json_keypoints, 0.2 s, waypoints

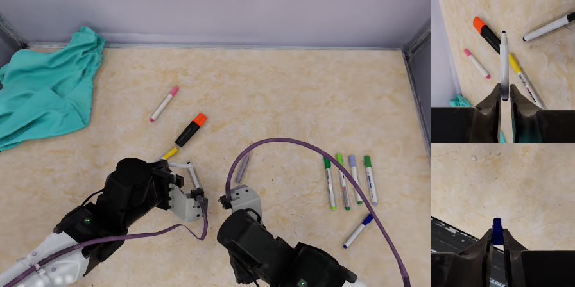R 168 -55 99, 25 35 -90, 37 -90 -25, 13. L 357 101 93, 61 -45 -65, -71 6 -70, 8. Camera 163 -17 747, 36 1 -93, 1 -100 -1
{"right": {"points": [137.4, -97.0, 207.4, 161.5, -39.9, 103.4, 173.8, -69.8, 95.1]}, "left": {"points": [284.4, 155.2, 171.8, 347.1, 101.7, 83.4, 367.4, 100.0, 103.4]}}

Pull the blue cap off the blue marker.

{"right": {"points": [119.5, -74.4, 205.3, 165.1, -45.1, 97.7, 166.5, -64.9, 94.8]}, "left": {"points": [286.5, 127.9, 180.6, 355.5, 93.1, 88.3, 370.8, 96.3, 100.7]}}
